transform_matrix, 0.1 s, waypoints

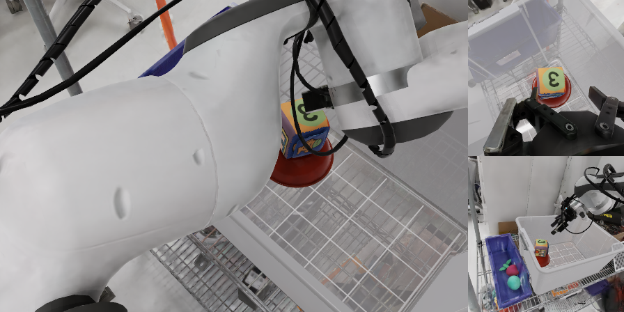R 820 55 224, 16 53 -83, 90 -42 -9, 88. Camera 381 -173 829, 35 37 -86, 73 -69 0
matrix: 0.402 0.901 0.163 0.820 0.734 -0.424 0.531 0.055 0.548 -0.094 -0.831 0.224; gripper: 0.088

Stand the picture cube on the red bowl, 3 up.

matrix: 0.421 0.897 0.135 0.817 0.746 -0.427 0.511 0.057 0.516 -0.114 -0.849 0.223
